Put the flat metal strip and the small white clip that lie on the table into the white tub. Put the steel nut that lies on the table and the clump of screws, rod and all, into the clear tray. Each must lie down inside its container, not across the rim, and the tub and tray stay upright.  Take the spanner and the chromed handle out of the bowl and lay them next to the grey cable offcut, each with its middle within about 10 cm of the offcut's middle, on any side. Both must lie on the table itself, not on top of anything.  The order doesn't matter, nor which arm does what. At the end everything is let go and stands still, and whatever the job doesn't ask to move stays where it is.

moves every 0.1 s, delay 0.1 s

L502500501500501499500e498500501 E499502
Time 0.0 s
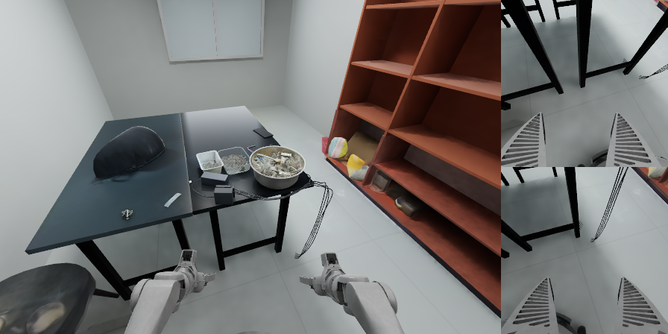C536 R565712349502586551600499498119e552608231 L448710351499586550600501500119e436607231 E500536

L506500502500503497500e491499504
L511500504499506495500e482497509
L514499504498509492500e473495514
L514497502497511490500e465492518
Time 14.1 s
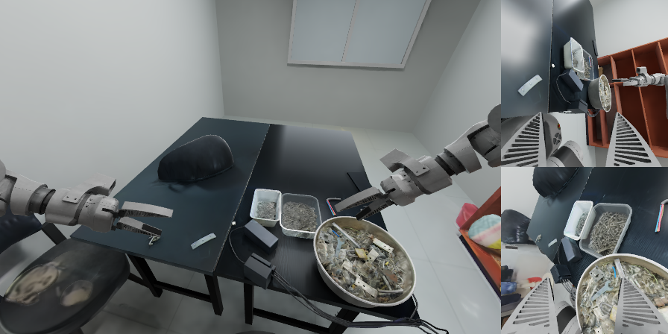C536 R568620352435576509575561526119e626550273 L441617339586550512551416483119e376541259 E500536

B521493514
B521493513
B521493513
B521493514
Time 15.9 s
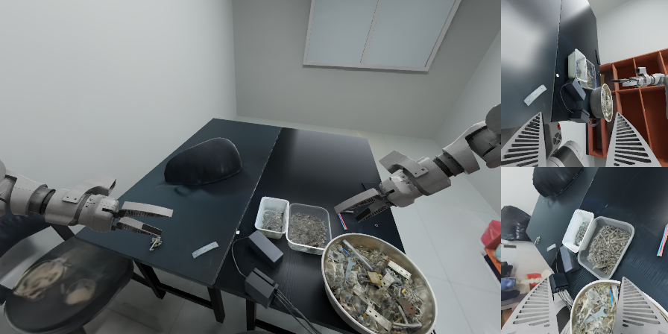C536 R570619350436577507575560527119e629547273 L443614337586550513551416484119e379538256 E500536

R489506500501496494500e498494509
R489506501501495492500e497491510
R490504502502494491500e497489511
R491501503503494490500e497487511
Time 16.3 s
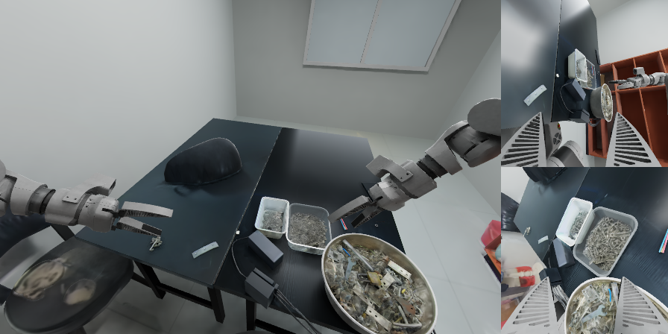C536 R567625348444583502580552530119e628545276 L443614337586550513551416484119e379538256 E500536

R493501501503494489500e498486510
R497500500504494488500e498484509
R501499499504494487500e498483508
R505498497503494486500e498482508
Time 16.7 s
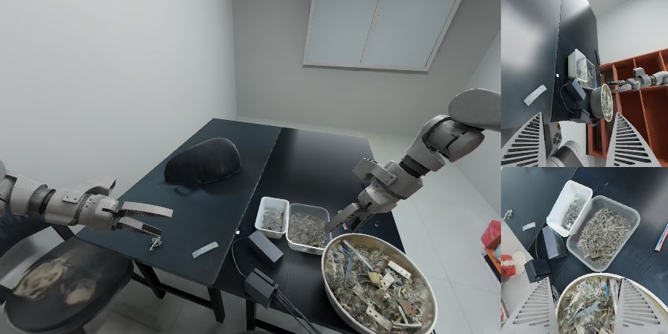C536 R566629344459591499585538538119e627539279 L443614337586550513551416484119e379538256 E500536

R509496497503494486500e498480508
R513493497504494486500e499480505
R516491498504495487500e500480503
R518491496503496488500e500481502
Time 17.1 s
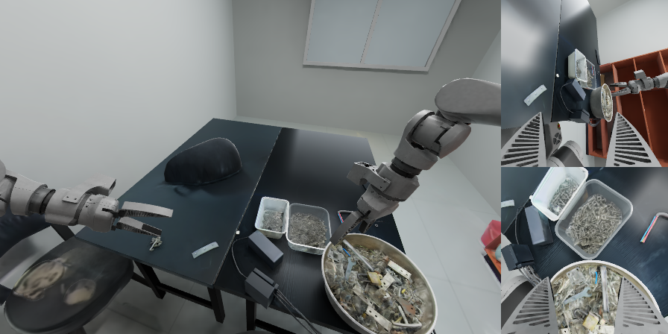C536 R571630339479598498587519545119e626533281 L443614337586550513551416484119e379538256 E500536

R518489498503496488500e500482501
R516489499503497490500e500484501
R514491499503497492500e500487499
R511492501502498494500e500490499
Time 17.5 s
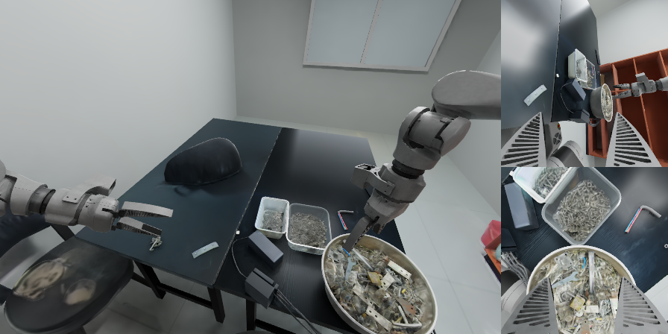C536 R579628335495600499587504550119e626527281 L443614337586550513551416484119e379538256 E500536

R506494502502499496500e500494500
R502496502e500497500
R499498502
R500499502
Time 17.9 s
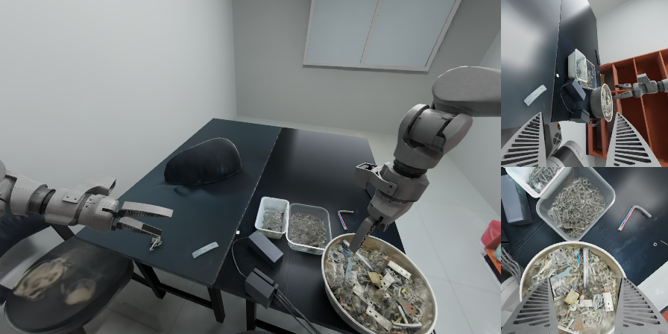C536 R582627335500600501586499551119e626524281 L443614337586550513551416484119e379538256 E500536

hold
hold
hold
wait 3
R500506501500500500460
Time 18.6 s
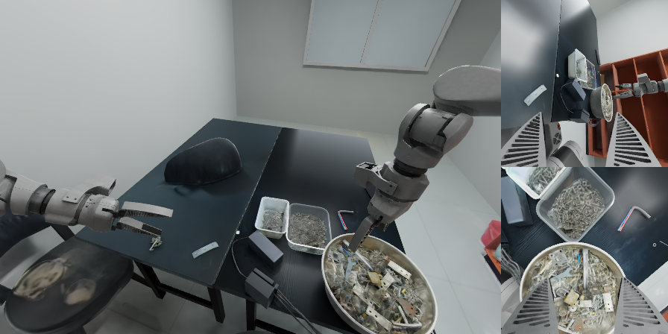C536 R582626335500600501586499551119e627525281 L443614337586550513551416484119e379538256 E500536

R500512501500500500460
R498516500499500501460
R498516500499500501460e498496504
R499516500499500500460e498494504
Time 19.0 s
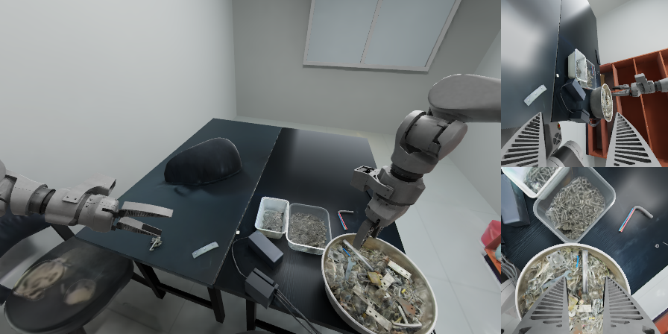C536 R582632335500600501586500551054e626526282 L443614337586550513551416484119e379538256 E500536

R498505507501500500480
R499509503500500500495
R500514501
R500516500e498496503
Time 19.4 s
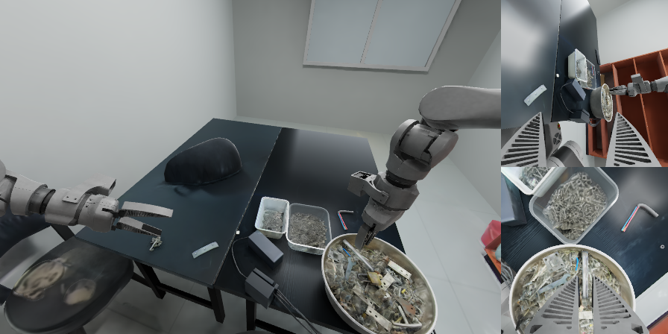C536 R581636336500600501586500551022e626525283 L443614337586550513551416484119e379538256 E500536

R499516500e498494503
R498511507
R499509504
R500512499
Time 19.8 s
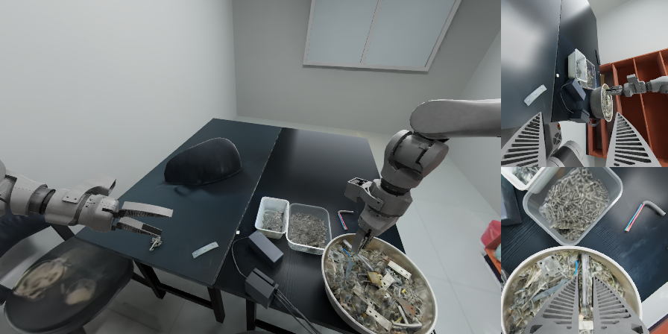C536 R581641337500600501586500551022e625524284 L443614337586550513551416484119e379538256 E500536

R501515499
R501514498e499498502
R500509497e499495502
R499502505
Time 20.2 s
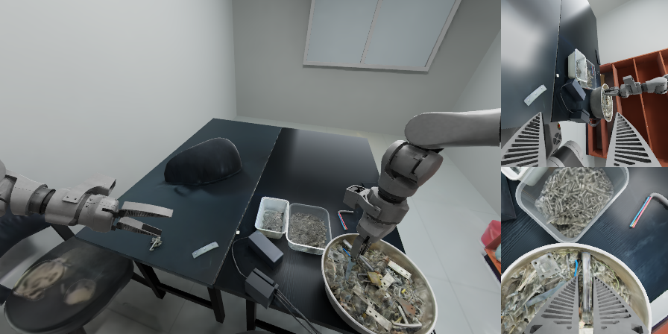C536 R581647336500600500586500551022e624525285 L443614337586550513551416484119e379538256 E500536

R500501503501500500486
R501501501500500500486
R501501500500500500495
hold
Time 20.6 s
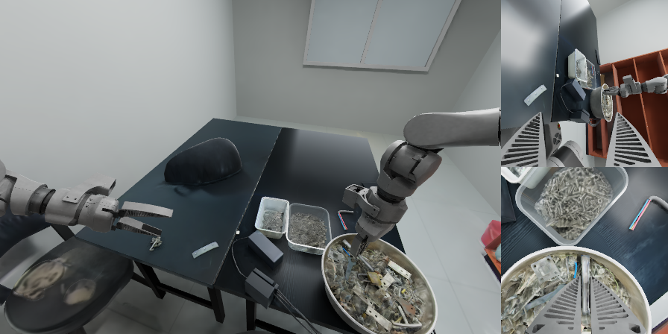C536 R581647337500600501586500551013e625525284 L443614337586550513551416484119e379538256 E500536

hold
R500498500504500502505
R500495501509500505500
R499492502511500507500
R496491502510501508500e515510456
R494492506506501505500e506499482
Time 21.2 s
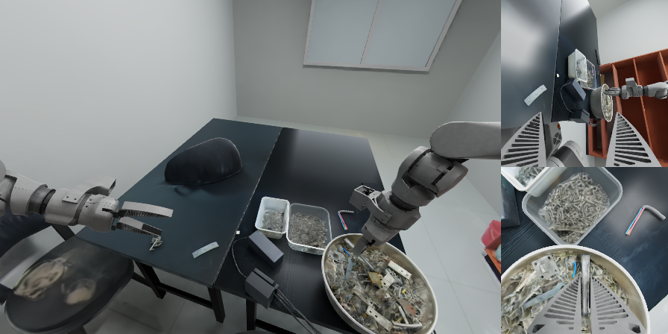C536 R582646336494599512585499552013e630528274 L443614337586550513551416484119e379538256 E500536

R490489517503501502500
R492493513
R498491506
R499488501
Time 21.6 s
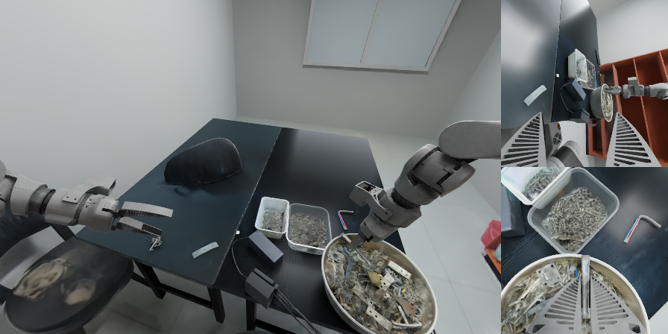C536 R579643340491598515586500551013e630526272 L443614337586550513551416484119e379538256 E500536

R500484502
R499484501
R499483500e500485498
R499483501e500482499
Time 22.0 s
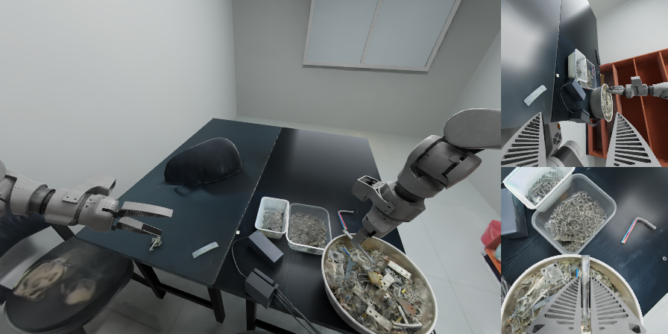C536 R579638339491599515586500551013e630524271 L443614337586550513551416484119e379538256 E500536

R497480508
R498483504
R499485499
R499484499e499485498
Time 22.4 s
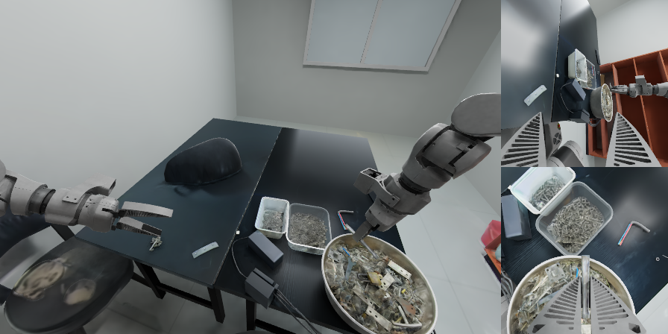C536 R579632340491598516586500551013e630519271 L443614337586550513551416484119e379538256 E500536

R499484500e499482498
R497480505
R498481503
R499485499
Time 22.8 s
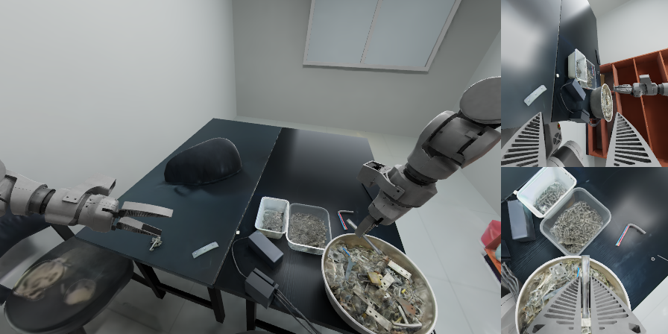C536 R579626340491598516586500551013e630515270 L443614337586550513551416484119e379538256 E500536

R499492499
R500497500e499493499
Re499494499
R498497503
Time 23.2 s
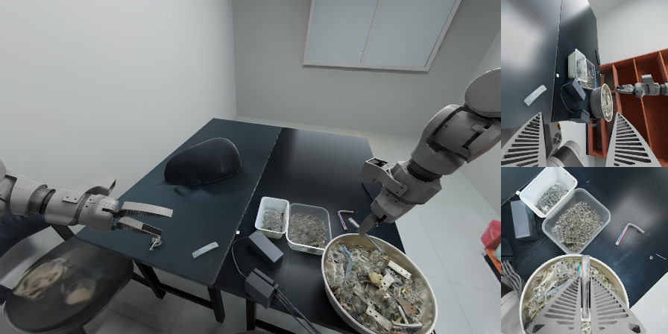C536 R579624340491598515586500551013e630513270 L443614337586550513551416484119e379538256 E500536

R498498501
R498498501
hold
hold
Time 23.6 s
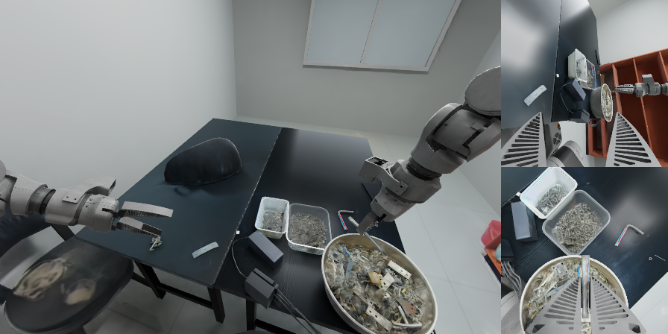C536 R579623340491598515586500551013e630513270 L443614337586550513551416484119e379538256 E500536

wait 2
R501500502e500501499
R503501507501499500500e500502502
R507504512502497499500e499503505
R510505518502496498500e498504509
